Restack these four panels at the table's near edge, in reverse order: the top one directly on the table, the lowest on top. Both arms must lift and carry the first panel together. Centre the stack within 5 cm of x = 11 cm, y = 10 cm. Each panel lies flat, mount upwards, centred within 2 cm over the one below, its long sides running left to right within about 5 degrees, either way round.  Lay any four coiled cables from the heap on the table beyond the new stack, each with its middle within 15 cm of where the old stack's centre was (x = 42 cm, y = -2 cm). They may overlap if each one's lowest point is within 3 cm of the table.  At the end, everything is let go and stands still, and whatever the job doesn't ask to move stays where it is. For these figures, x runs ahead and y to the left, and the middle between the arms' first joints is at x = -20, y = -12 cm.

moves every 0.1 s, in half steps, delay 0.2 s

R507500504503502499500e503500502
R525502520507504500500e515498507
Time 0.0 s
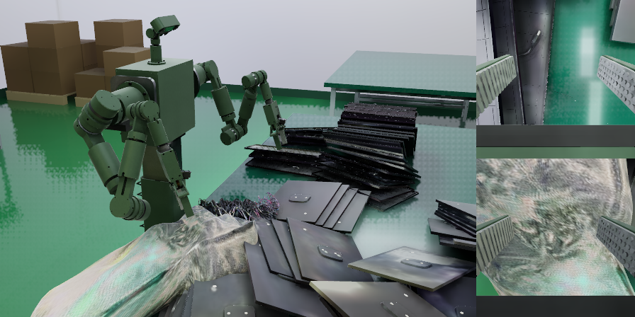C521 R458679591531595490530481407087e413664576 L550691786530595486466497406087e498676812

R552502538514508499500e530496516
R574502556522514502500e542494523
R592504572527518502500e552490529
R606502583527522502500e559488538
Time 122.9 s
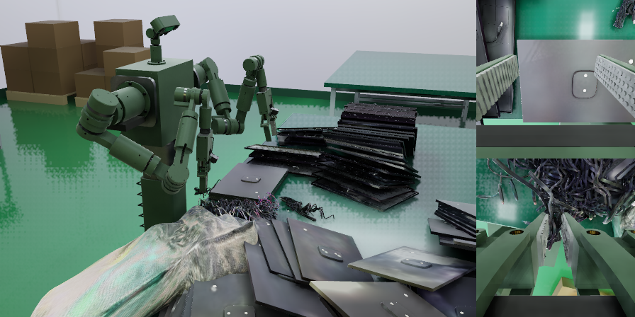C521 R467686664495600501486500401014e449652617 L535672762519598493466500406082e494656764

R524466514
R505492503e502498513
Re498504511
hold
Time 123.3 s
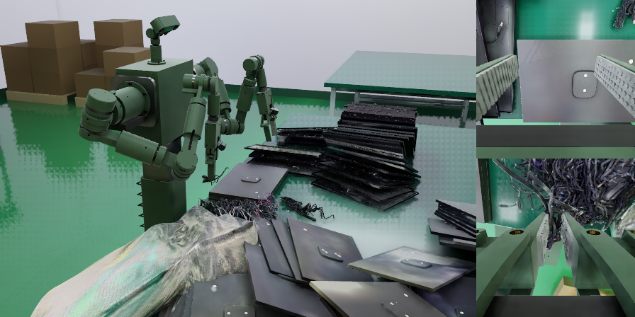C521 R472678667496600501486500401014e454645621 L535672762519598493466500406082e494656764

hold
hold
R506502506500502500500e501500503
R520504521507510500500e501498503
R543508540514520499500e501498503
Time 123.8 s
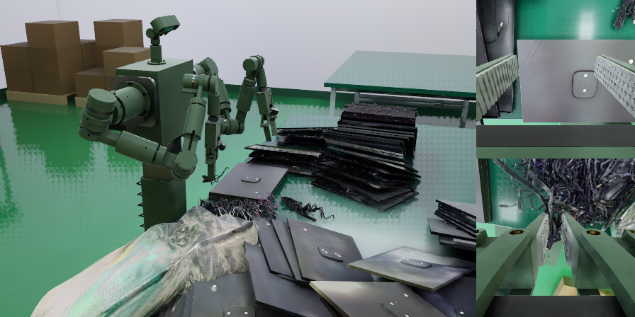C521 R473678668496600501485500401014e454645622 L535672762519598493466500406082e494656764

R568514553517528499500e501498505
R592518556519534495500e502496508
R620522554521540492500e502496508
R642526539519544488500e504496509
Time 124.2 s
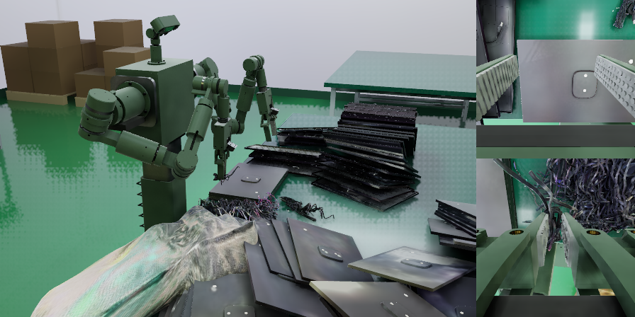C521 R487681679499599515465514407014e454645623 L535672762519598493466500406082e494656764

R657530518515544486500e503494511
R664534496513544482500e504494509
R663536474508542479500e502496508
R653538455502536480500e503496511
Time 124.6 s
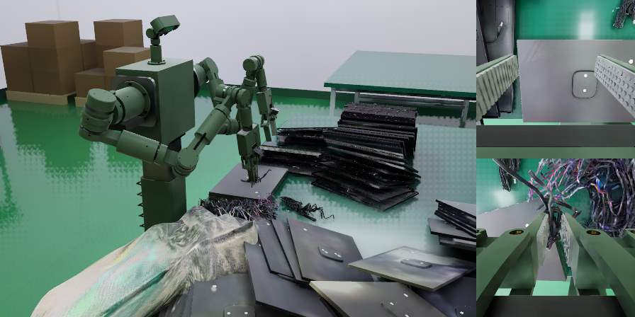C521 R522687684518595525440531427014e455644625 L535672762519598493466500406082e494656764

R636534442500530481500e504494509
R614530438497526482500e501498505
R589526442496520484500e500500504
R560518455496512488500e501500503
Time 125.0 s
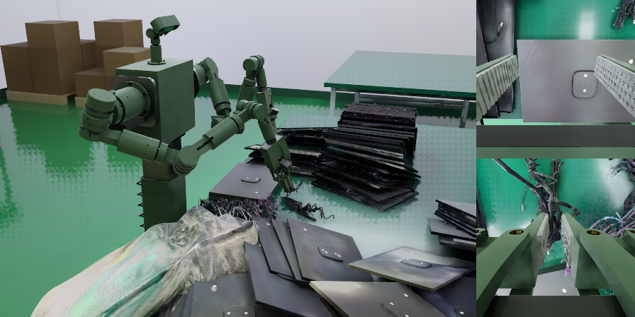C521 R552694672538590519430542443014e455643627 L535672762519598493466500406082e494656764

R534512471497508493500e501498503
R511504490e501500503
hold
hold
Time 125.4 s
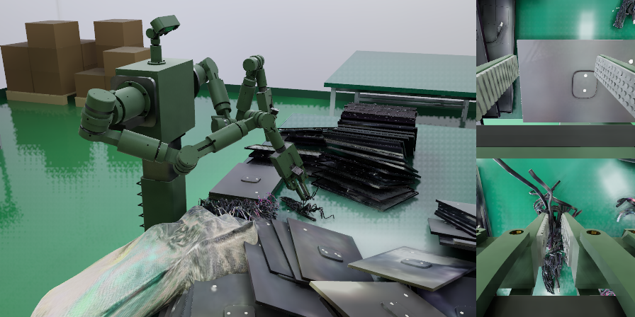C521 R561697666545588514428545447014e455643627 L535672762519598493466500406082e494656764

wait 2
R500512500
R500524500
R498528499
R498528499
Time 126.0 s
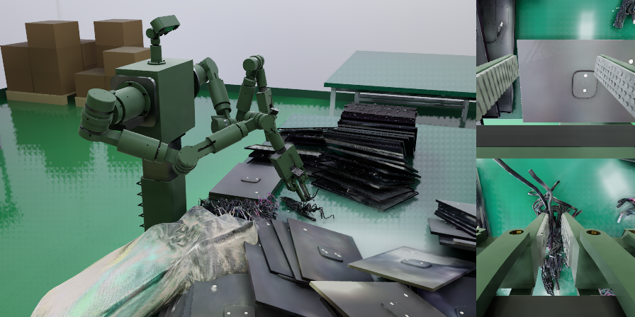C521 R561699666545588515429545447014e455644627 L535672762519598493466500406082e494656764

R500528500
R500524500
R497524501
R497526501
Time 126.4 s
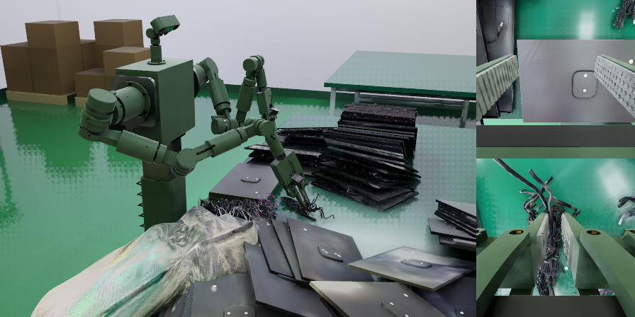C521 R561705666545588515429545447015e453646628 L535672762519598493466500406082e494656764

R500528500
R500528500
R498528499
R498522499
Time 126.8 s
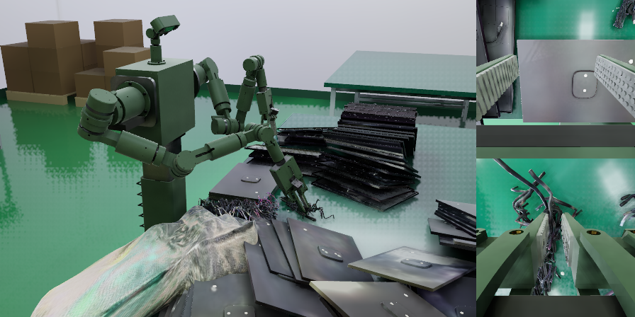C521 R561711666545588515429545447015e452648628 L535672762519598493466500406082e494656764

R500516500
R500512500
R500506500500500500516
R500502500500500500516
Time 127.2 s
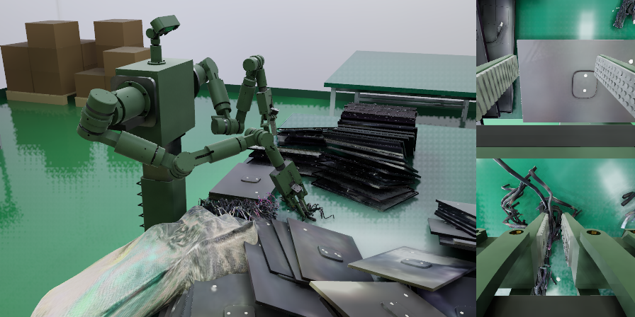C521 R561714666545588515428545447015e452649629 L535672762519598493466500406082e494656764

R500500500500500500512
hold
hold
hold
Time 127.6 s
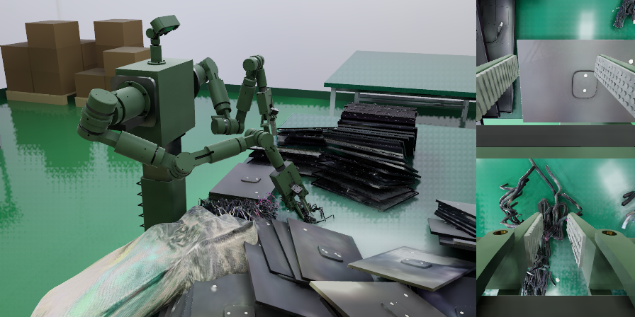C521 R561714666545588515428545447028e452649629 L535672762519598493466500406082e494656764

hold
R498482499500500500507
R497464498500500500507
R489444496500500500520
R480428495500500500517
